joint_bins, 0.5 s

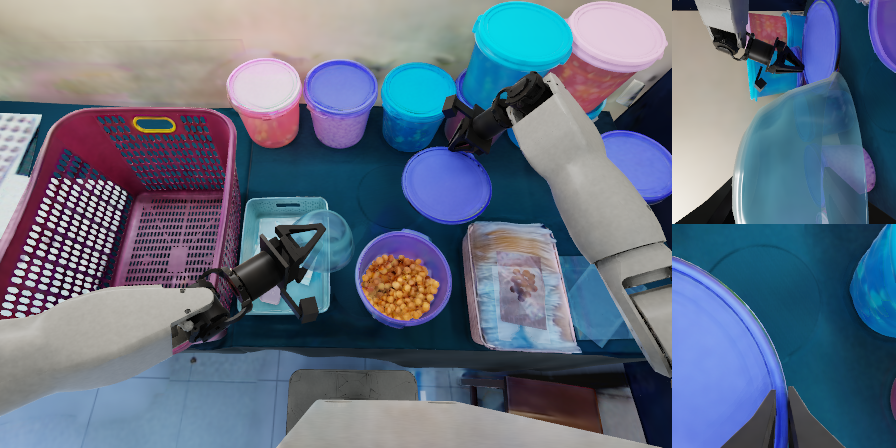R joints -31 -29 27 72 24 -31 75, 678 -218 236, 15 41 -90, 94 -34 0, 7. L joints 36 75 -87 -132 -39 16 -13, 376 97 378, 63 -75 -22, -14 17 -98, 48. Torso joints -87. Base. Head 0 66. Camera 166 61 896, 41 1 -91, 1 -100 0

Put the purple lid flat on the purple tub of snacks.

152 119 133 172 129 118 132 2 128 128 128 128 128 128 128 120 128 128 128 128 128 128
